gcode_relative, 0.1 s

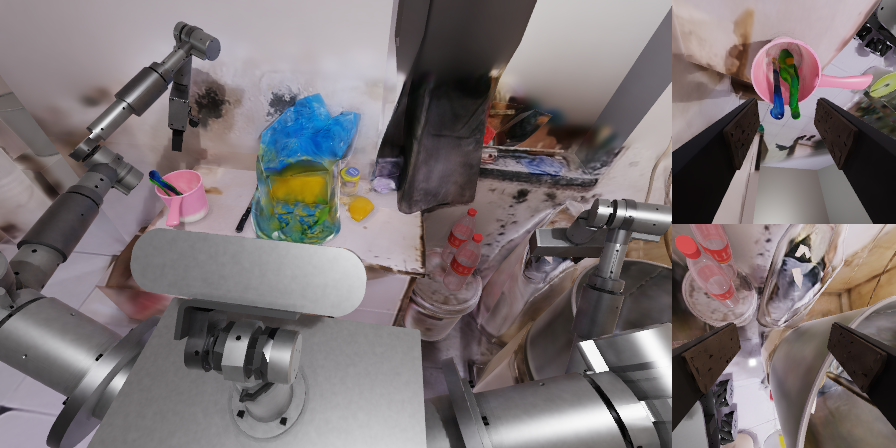R 459 -588 333, 37 -30 -88, -11 -95 28, 78. L 617 511 491, -19 33 -93, -91 -42 4, 48. Camera -116 -74 982, 68 10 -72, 14 -99 0

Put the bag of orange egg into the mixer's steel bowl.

T1 G91 G1 X20.3 Y33.4 Z-7.8 A1.2 B-0.9 C-0.6 S78.0
T2 G91 G1 X0.0 Y0.0 Z0.0 A0.0 B0.0 C0.0 S48.7
